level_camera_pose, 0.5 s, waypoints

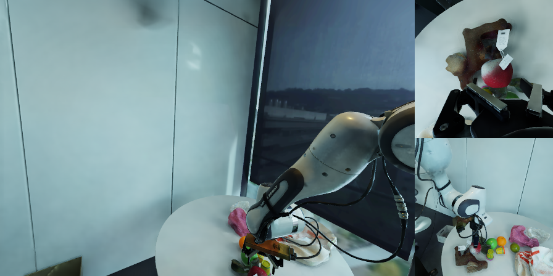R 254 586 573, 1 100 -1, -92 2 39, 89. Camera 702, 1 15 99, 100 -8 0
R563646393501600499408502539089

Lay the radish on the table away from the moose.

R563646394500600500409500541089
